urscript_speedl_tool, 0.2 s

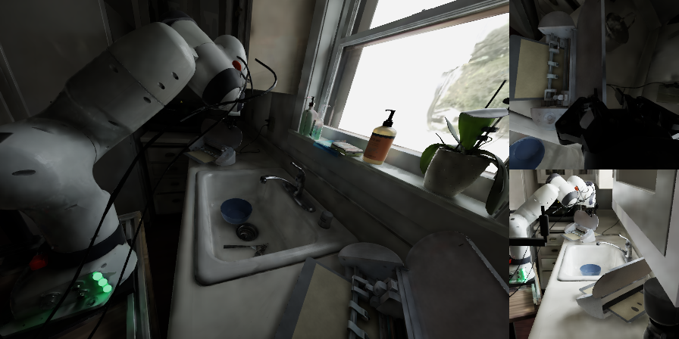R -122 204 1065, -7 80 60, 57 -46 68, 46. Camera 441, 5 42 91, 99 -11 0

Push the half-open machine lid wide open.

speedl(in_tool([0.001, -0.003, 0.001, 0.00, 0.00, 0.00]), a=5)
rq_move(123)
